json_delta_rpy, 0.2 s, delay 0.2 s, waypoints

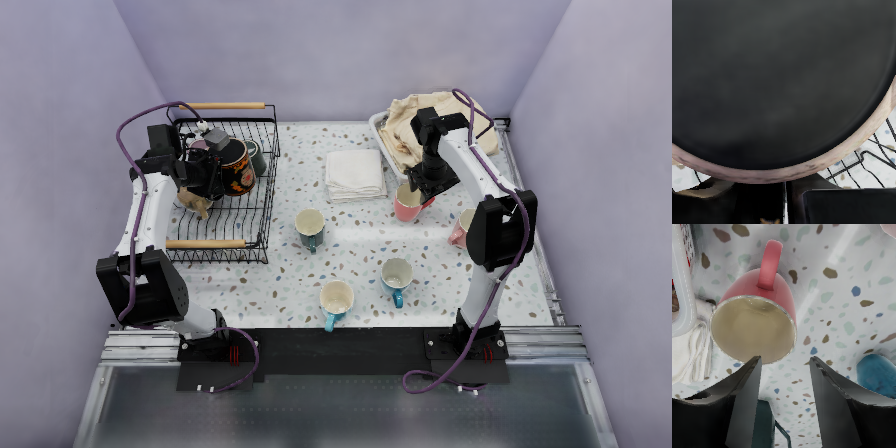R 357 -211 142, 11 -18 -98, -91 -41 -2, 42. L 361 311 183, 57 -31 -76, -47 -89 2, 14. Camera -183 2 957, 49 1 -87, -1 -100 -1

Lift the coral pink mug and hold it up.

{"right": {"position": {"x": 1.3, "y": 3.1, "z": -25.1}, "rotation": {"roll": 0.1, "pitch": 0.4, "yaw": -0.1}, "grip": 0.48}, "left": {"position": {"x": 9.1, "y": 0.8, "z": -21.2}, "rotation": {"roll": 0.2, "pitch": -0.6, "yaw": 0.5}, "grip": 0.00}}
